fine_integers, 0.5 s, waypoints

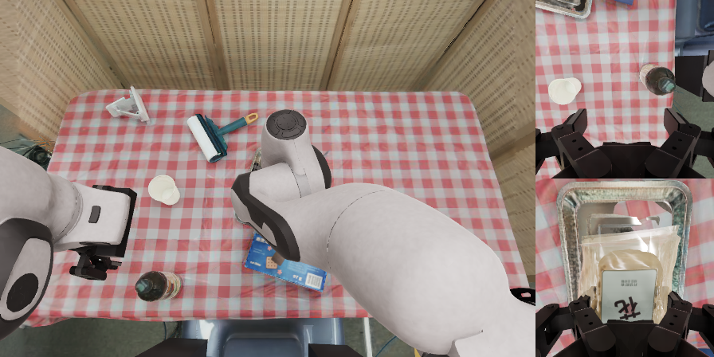R 520 -42 76, 0 0 -100, -24 -97 0, 70. L 332 249 302, -1 -1 -100, -100 1 1, 85. Camera 260 -15 837, 34 0 -94, 4 -100 1
51979,-4198,7570,-31174,3822,29,7037,33173,24891,30220,22039,-22175,51,8498

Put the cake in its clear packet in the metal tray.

52597,-3912,4093,-31165,3801,16,7100,33170,24891,30218,22038,-22175,51,8500
